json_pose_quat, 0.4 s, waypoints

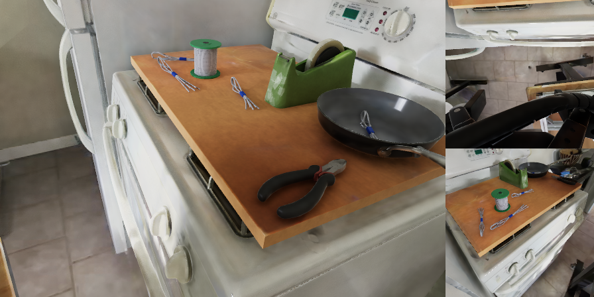R 298 211 276, 6 20 -98, -22 -95 -21, 89. Camera 175 -368 336, 55 62 -56, 77 -64 5
{"arm": {"position": [0.298, 0.211, 0.276], "rotation": [0.103, -0.988, 0.114, -0.020], "gripper": 0.089}}

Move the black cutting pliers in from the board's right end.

{"arm": {"position": [0.370, 0.052, 0.229], "rotation": [0.065, -0.995, 0.076, -0.013]}}
